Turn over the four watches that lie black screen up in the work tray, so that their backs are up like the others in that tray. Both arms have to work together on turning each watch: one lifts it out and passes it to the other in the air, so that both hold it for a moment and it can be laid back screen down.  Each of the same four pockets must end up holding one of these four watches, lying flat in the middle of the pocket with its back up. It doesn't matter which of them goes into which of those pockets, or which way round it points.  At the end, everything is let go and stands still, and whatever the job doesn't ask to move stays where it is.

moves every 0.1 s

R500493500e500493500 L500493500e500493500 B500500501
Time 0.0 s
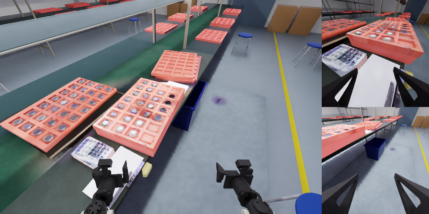C543 R577655330499536593600501501090e571645171 L453653329497533594600498504089e464645170 E500542

R498486500e499486500 L501486499e500486499
R498480500e499480499 L501480499e500480499
R499478500e499478500 L501477500e500478500
R499477500e499477500 L500476500e500477500
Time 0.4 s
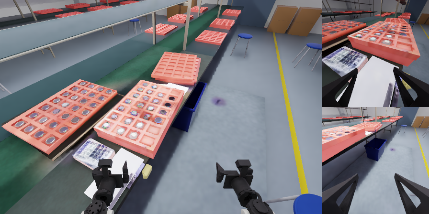C542 R576656332499536593600501501090e570647173 L452654332498534594600498503089e462647172 E500542

R499477500e500477500 L500477500e500477500
R499477500e500477500 L500477500e500477500
R499477500e499477499 L500477500e500477500
R499478500e499477500 L500477500e500477500
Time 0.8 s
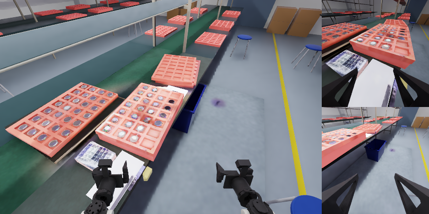C542 R576654328499536593600501500090e569645169 L452652328498534594600498503089e461645169 E500542

R499478500e499477499 L501476500e499477500
R500478499e500477499 L500476500e499478500
R500477499e500477499 L500477500e500478500
R499477500e500477500 L500477500e500477500
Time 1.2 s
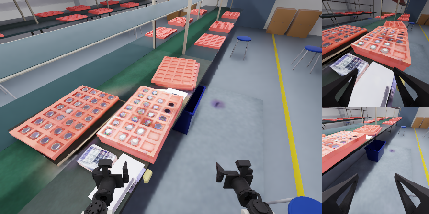C543 R577656325499536593600501500090e570647166 L453655324498534594600498503089e462647165 E500542

R499477500e499477500 L500477499e500477499
R499477500e499477500 L500477500e500477500
R499477500e500478500 L501477500e500478500
R499477500e500478500 L501477500e500477500
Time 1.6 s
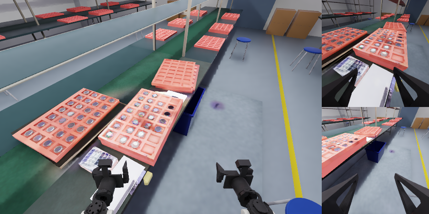C542 R573650329500536593600501500090e565641170 L449649330499534594600498502089e457641171 E500542

R499477500e499477500 L500477500e500477500
R500477500e499477500 L500476500e500477500
R500477500e500477500 L500477500e500477500
R499477500e500477500 L500477500e500477500
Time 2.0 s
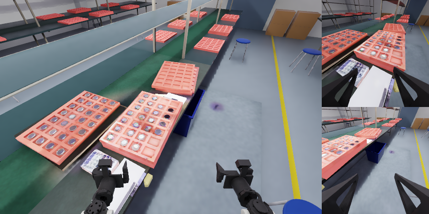C542 R573655327500536593600501500090e565646168 L449653328499534594600498502089e457646168 E500542

R499477500e500477500 L501477500e500477500
R499478500e499477500 L501477500e500477500
R499478500e499478500 L500477500e500477500
R500477500e500478500 L500477500e500477500
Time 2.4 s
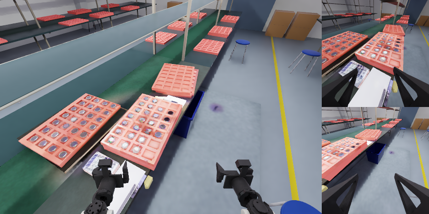C542 R576656331500536593600501500090e568646172 L452654331499534594600498502089e460646172 E500542

R500477500e500477500 L500477499e500477499
R499478500e500477500 L500477499e500477499
R499478500e499477500 L500477500e500477500
R500477500e499477500 L500476500e500478500
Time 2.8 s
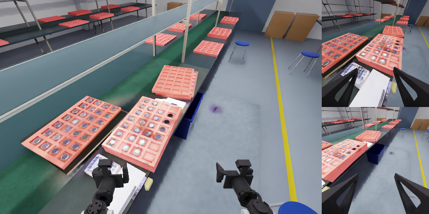C542 R577657328498536593600501501090e571647169 L453655327497534594600498504089e464647168 E500542

R500477500e500477500 L500476500e500477500
R499478499e500477499 L501477500e500477500
R499477500e500477500 L501477500e500477500
R500477500e499478500 L500477500e500478500
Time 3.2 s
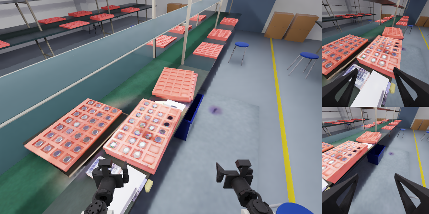C542 R576656328499536593600501500090e569646169 L452654328498534594600498503089e461646169 E500542

R500477500e500478500 L500477500e500478500
R499477500e500477500 L500477500e500477500
R499477500e500477500 L500476500e499477500
R500479500e499479500 L500478500e499479500
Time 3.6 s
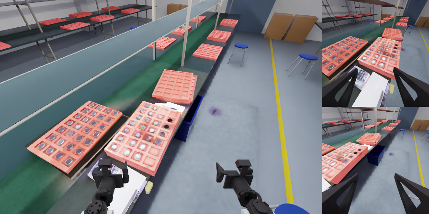C542 R578655329498536593600501501090e573646170 L454653327497534594600498504089e465646168 E500542

R500487500e499486500 L500486500e500487500
R499493500e500493500 L500493500e500493500
R499497500e500497500 L501497500e500497500
Re500498500 L501498500e500498500
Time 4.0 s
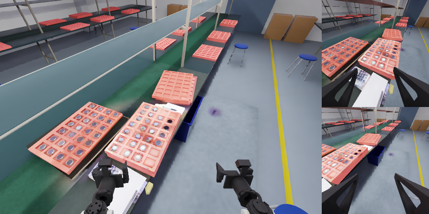C543 R578659329498536593600501502090e574650170 L455657327497533594600498504089e466650168 E500542

Re499499500 Le500499500
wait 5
B503496504
B505491508
B508487511
B510484512
B511483512
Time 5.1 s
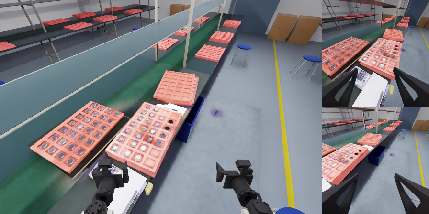C542 R576656327498536593600501501090e570647168 L452654326497533594600498504089e462647167 E500542

B512483512
B512483513
B512483513
B512483513
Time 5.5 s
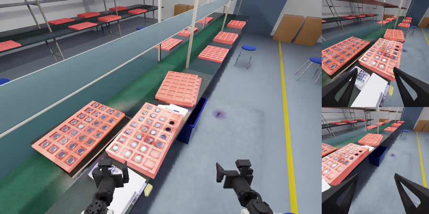C543 R577657330496536593600501504090e576648171 L453655326495533594600498506089e468648167 E500542

B512483512
B512483512
B512483512
B512483512
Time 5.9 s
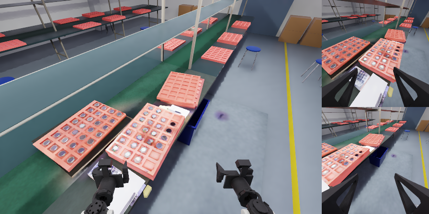C543 R576656329499536593600501501090e571647170 L453654328497533594600498504089e463647169 E500542

B511483512
B511483513
B511483513
B512484513
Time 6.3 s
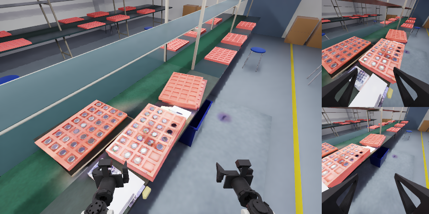C542 R576655327499536593600501501090e570646168 L452654326497533594600498504089e462646167 E500542

B512483512
B512483512
B512483512
B512483513
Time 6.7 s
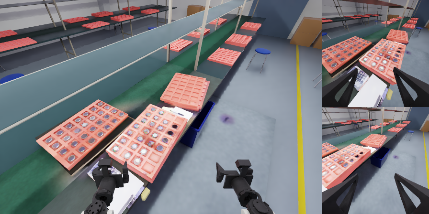C542 R578654332497536593600501502090e574645173 L454652329496533594600498505089e466645170 E500542

B512483513
B511483513
B511483512
B511483512
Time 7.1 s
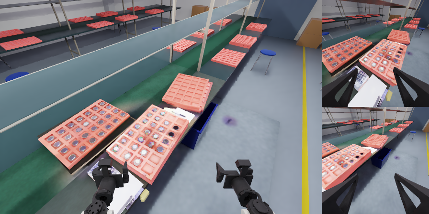C543 R577657326498536593600501501090e571648167 L453655325497533594600498504089e463648166 E500542

B512483512
B512483513
B512483513
B512483512
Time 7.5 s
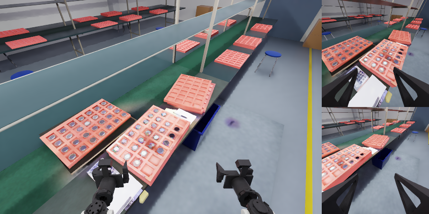C543 R581656332498536593600501502090e577647173 L457654330496533594600498505089e469646171 E500542

B511483512
B511483512
B511483512
B512483513
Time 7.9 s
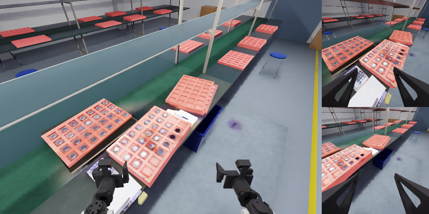C543 R577656327499536593600501501090e570647168 L453654326498533594600498503089e463646167 E500542

B512483513
B512483513
B511483512
B511483512
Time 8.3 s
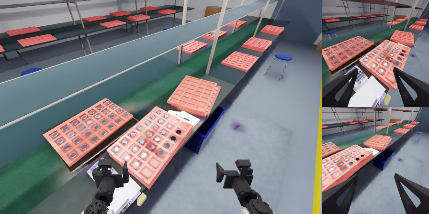C542 R574654329498536593600501502090e569645170 L450652327497533594600498504089e462645168 E500542

B511483512
B511483513
B512483513
B512482512
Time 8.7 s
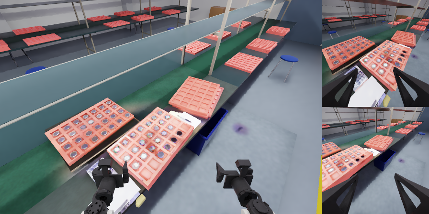C543 R577659328498536593600501502090e573650169 L453657326497533594600498504089e465649167 E500542

B512482512
B511482512
B511483513
B511483513
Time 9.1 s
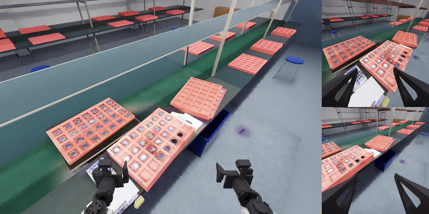C543 R576652327499536593600501501090e571643168 L452650326497533594600498504089e463643167 E500542

B511483512
B512483512
B512483512
B512483513
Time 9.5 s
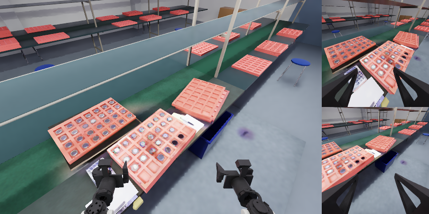C543 R575655330499536593600501501090e569646171 L451653329497533594600498504089e461646170 E500542

B511483513
B511483512
B511483512
B511483512
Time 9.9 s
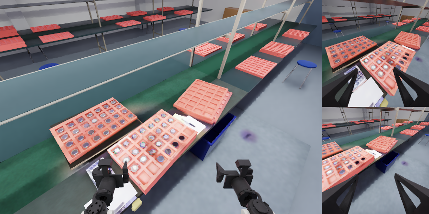C543 R580655327498536593600501502090e575646168 L456653325496533594600498504089e468646166 E500542

B511482512
B511482512
B511482512
B512483513
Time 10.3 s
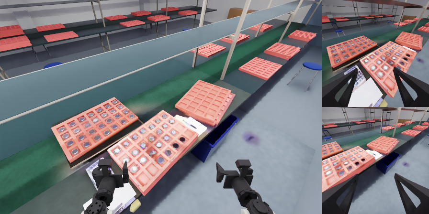C543 R577657324499536593600501500090e570648165 L453655324498533594600498503089e462648164 E500542

B512483513
B512483513
B511483512
B511482512
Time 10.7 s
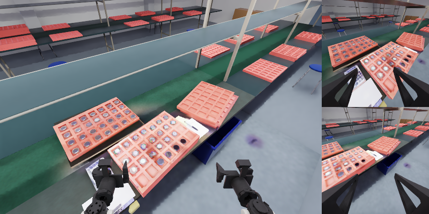C542 R576655328498536593600501501090e571646169 L452653327497533594600498504089e463646168 E500542

B511482512
B511482512
B511483513
B511483513
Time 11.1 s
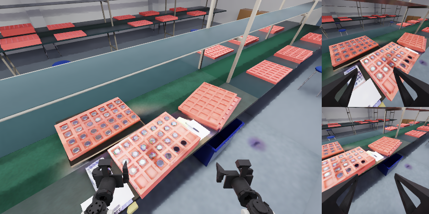C542 R571652329499536593600501501090e565643170 L448650329498533594600498503089e457642170 E500542

B511483512
B511483512
B511482512
B511482513
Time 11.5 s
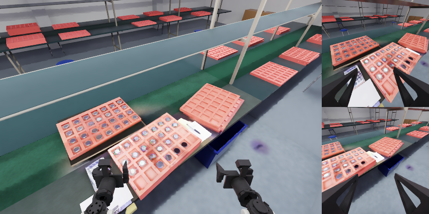C543 R576656327499536593600501501090e569647168 L452654326498533594600498503089e461647167 E500542

B511482513
B511483512
B511483512
B511483512
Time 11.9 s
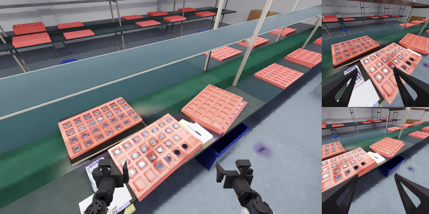C543 R577658327498536593600501501090e571649168 L453656326497533594600498504089e463648167 E500542

B511483513
B511482513
B511482512
B511482512
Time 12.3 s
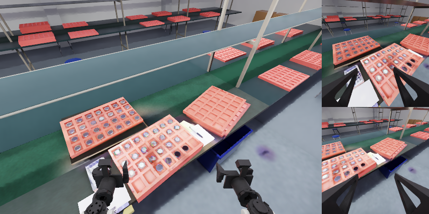C543 R577658325500536593600501500090e569649167 L453656326498533594600498503089e461649167 E500542

B511482512
B511483513
B511483513
B511483512
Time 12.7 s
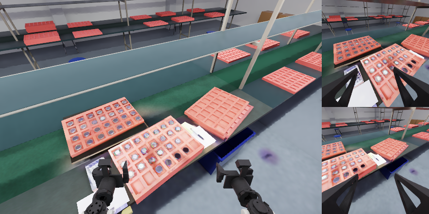C542 R572656330499536593600501501090e566647171 L448654329497533594600498504089e458646169 E500542

B511483512
B511482512
B511482513
B511482513
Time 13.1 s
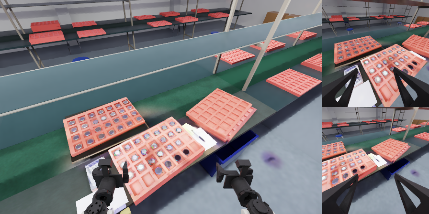C542 R576655330498536593600501502090e571645171 L452653328496533594600498505089e464645169 E500542

B511482513
B511483512
B511483512
B511483512
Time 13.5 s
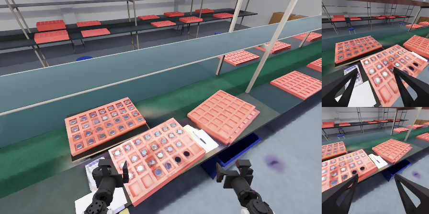C543 R575652328498536593600501502090e570642169 L451650326497533594600498504089e463642167 E500542

B511483512
B511482512
B511482513
B511482513
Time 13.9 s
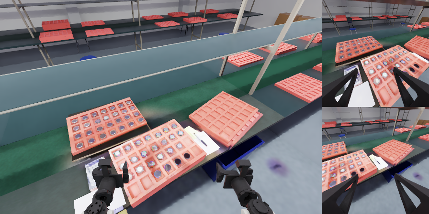C542 R578653330499536593600501500090e571644171 L454651330498533594600498503089e463644170 E500542

B511482513
B511482512
B511483512
B511483512
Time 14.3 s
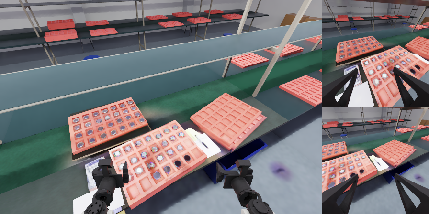C543 R579657327499536593600501501090e573648168 L455655326497533594600498504089e466648167 E500542

B511483512
B511482513
B510482513
B510482513
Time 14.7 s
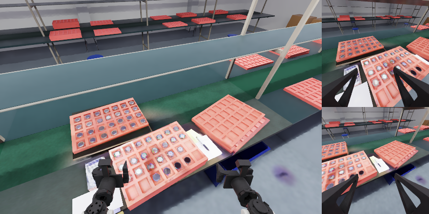C543 R576656328499536593600501501090e570646169 L452654327497533594600498504089e462646168 E500542

B510482513
B511483512
B511483512
B511483512
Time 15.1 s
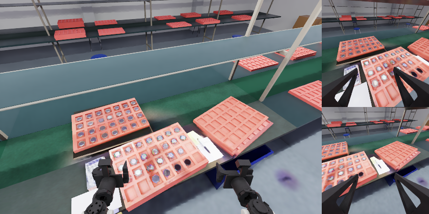C543 R579656330498536593600501501090e573647171 L455654329497533594600498504089e466647170 E500542

B511482512
B511482512
B511482512
B508486509
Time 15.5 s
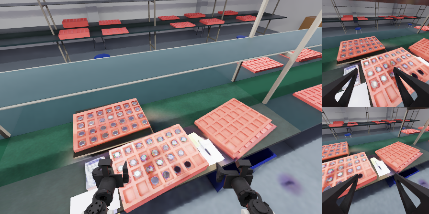C543 R574659329499536593600501501090e567650170 L450657329498533594600498503089e459650169 E500542

B505491505
B502495502
hold
hold
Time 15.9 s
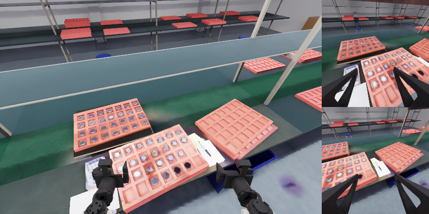C543 R576661328499536593600501501090e570652169 L452659328498533594600498503089e460652169 E500542

hold
R497500500499498499500 L499500499499501501500
R494502500499496497500 L499501498498503502500
R486506500497492494500 L497505496496507505500
R482509501495488491500 L496507495494510507500
R474514502492483488460 L492511492491514511468
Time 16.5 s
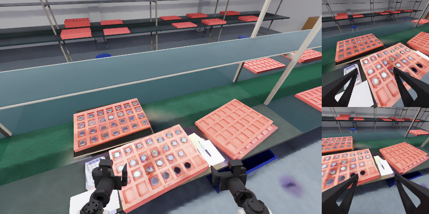C543 R568664328490542590599494514082e577652171 L452662327506540592600504492082e451651169 E500542

R469515503491479485460 L491514491489517514468
R461518504490474481472 L489518488486522517482
R456522505489470478493e575497551 L487522486483527520500e399473517
R449527505487465474500e580495573 L485527483480532524500e383462528
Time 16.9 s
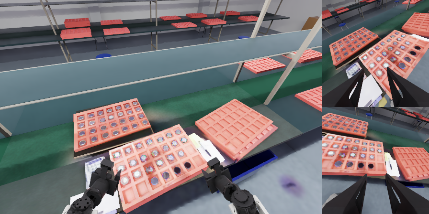C543 R552672328473556578587479545046e596652181 L450666324517552583594516470056e431647170 E500542

R442531505484459470500e581491597 L482533480476538528500e369449542
R437535506483455466500e575485621 L480538476472544532500e358435558
R432539507481450462500e565479645 L475542473468549536500e351421575
R426546506478445457500e551471669 L469546470465554541500e348408594
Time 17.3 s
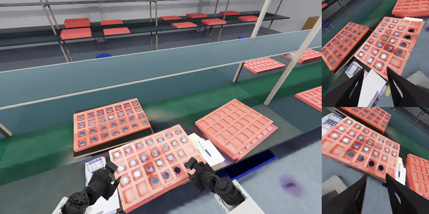C543 R536678328462568562565472571046e609652201 L451673320527565571582523448056e411641177 E500542

R419553505476438452500e533463691 L463551466462559545500e351399610
R415559505474433446500e512455708 L456555463459563549500e361395621
R412565506472427440500e488448722 L447558459456566553500e375396629
R414569506471424437500e468444723 L438558458456566555500e391402628
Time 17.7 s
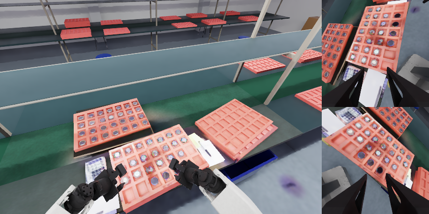C543 R519682328456576547543472586046e612651219 L457679318535577553561525424056e394634189 E500542

R416573507471421433500e446440723 L428558457456565557500e408410624
R422575508472421432500e432440714 L419554459459561556500e424420613
R428577510473422430500e418439704 L413550461461556555500e440430601
R439579511475426432500e413443687 L412543466466548551500e452439585
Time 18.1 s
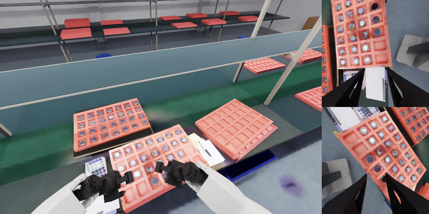C543 R507687327456584531520475595046e610649237 L458687312532590529529520406056e382625206 E500542

R448579513478430435500e409446670 L414535470470541546500e462448571
R459579514481436439500e410452650 L418526477475532540500e469455557
R471577517484443443500e414457630 L426516484481524533500e476462544
R483572519487451448500e420462609 L439508492486516525500e482470531
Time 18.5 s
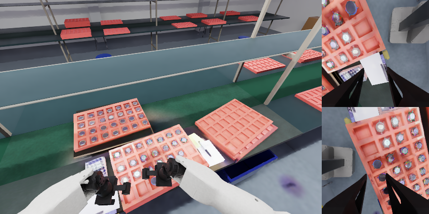C543 R496699325466593512489483598046e602646255 L445696305511599505498505400056e376618218 E500542

R494565521491460454500e429468589 L456501499492509516500e488479520
R502552523494469462500e440473569 L477495506498503507500
R507538523497478471500e453479550 L493495506
R507520521499487481500e469485531
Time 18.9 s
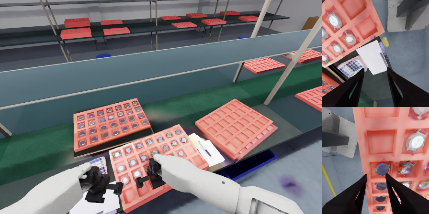C543 R495715328498600499458500591046e588641271 L435695307500600501494501400056e373613222 E500542

R500502515501496494500 L501500498
R498495507
R502500500
R503501499
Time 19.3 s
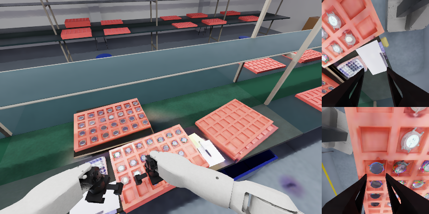C543 R494714331500600501456499590046e585640274 L436695306500600501493501400056e373613222 E500542

R502501499
R502500500
R502500500
hold
hold
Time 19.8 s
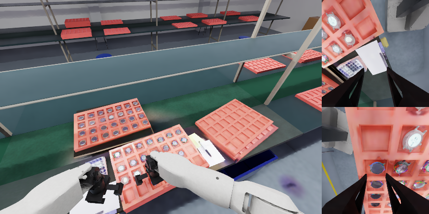C543 R495715331500600500456500590046e585640274 L436695306500600500493500400056e373613222 E500542

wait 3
L500498500
hold
hold
R499501500500498500500
R498503500500496500500
R497507500500496500500
R497509501500496500500
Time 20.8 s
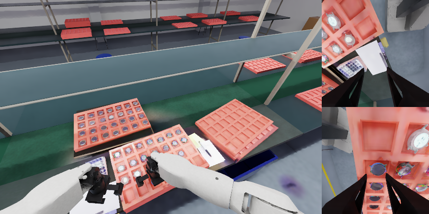C543 R495718331500600500452500588047e584640274 L436695306500600500493500400056e373613222 E500542

R496507501
R496505500
R497502500
R497499499
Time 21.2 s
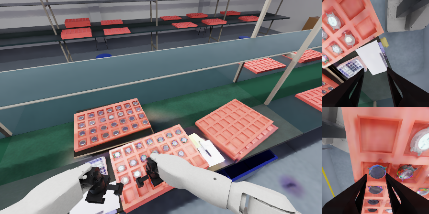C543 R495720331501600500451500587047e583640274 L436695306500600500493500400056e373613222 E500542

R497498499
R497498499
R497497499
R497497500
R498498500
R498498500
R499498500
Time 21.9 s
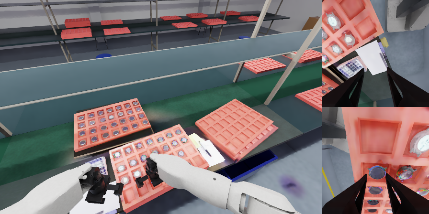C543 R495720331500600500450500587047e583640274 L436695306500600500493500400056e373613222 E500542

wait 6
R499500500
R498501500
R497503499
R497505499
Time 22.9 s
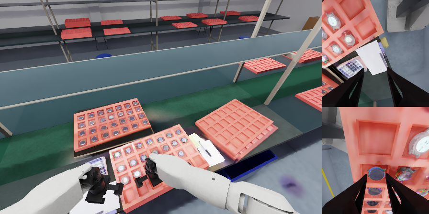C543 R494721331500600500451500587047e582640274 L436695306500600500493500400056e373613222 E500542

R499505498
R499504498
R500502499
hold
